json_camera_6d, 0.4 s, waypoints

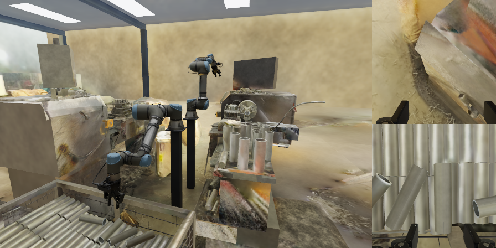R -438 494 1235, -8 99 15, -92 -13 36, 57. L 444 -650 2818, 43 81 39, 47 16 -87, 88. Camera 1384, 0 -98 -22
{"right": {"position": [-0.438, 0.494, 1.235], "rotation": [-0.372, 0.112, -0.921, -0.925, -0.126, 0.359], "gripper": 0.057}, "left": {"position": [0.444, -0.650, 2.818], "rotation": [0.765, -0.560, 0.317, 0.475, 0.158, -0.866], "gripper": 0.088}}

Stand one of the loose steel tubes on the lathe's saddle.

{"right": {"position": [-0.455, 0.597, 1.250], "rotation": [-0.351, 0.122, -0.928, -0.928, -0.176, 0.328], "gripper": 0.056}, "left": {"position": [0.444, -0.650, 2.818], "rotation": [0.765, -0.560, 0.319, 0.476, 0.158, -0.865], "gripper": 0.088}}
